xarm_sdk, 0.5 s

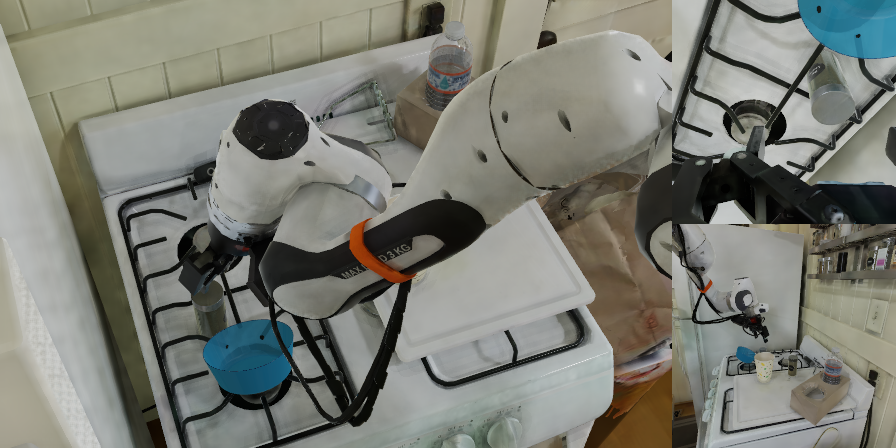R 547 302 162, 30 7 -95, -26 96 -1, 87. Camera -99 554 1116, 52 -33 -79, -54 -84 0
arm.set_servo_cartesian([547.0, 302.1, 162.0, -179.5, 17.7, -164.6])
arm.set_gripper_position(847)

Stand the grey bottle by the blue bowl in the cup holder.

arm.set_servo_cartesian([551.8, 321.0, 151.0, -179.9, 18.0, -165.4])
arm.set_gripper_position(850)
